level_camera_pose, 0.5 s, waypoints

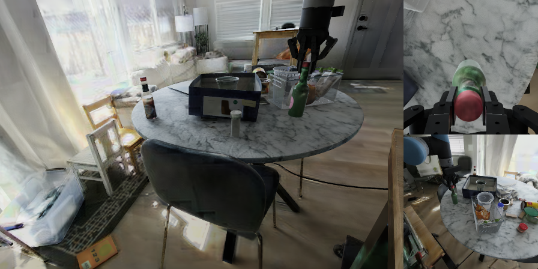R 315 133 629, 0 100 0, 68 0 -73, 22. Camera 334, -3 49 87, 100 7 0
R579533407500600500568500427022

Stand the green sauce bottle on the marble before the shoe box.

R579538407500600500568500427000
